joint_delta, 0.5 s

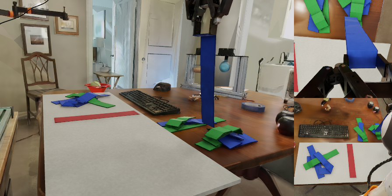R joints -2 13 -21 -100 3 112 149, 577 -238 312, -1 -2 -100, 11 -99 2, 49. Camera 199 -654 249, 46 86 -22, 89 -46 5

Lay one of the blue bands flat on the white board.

R500462477361492585537487
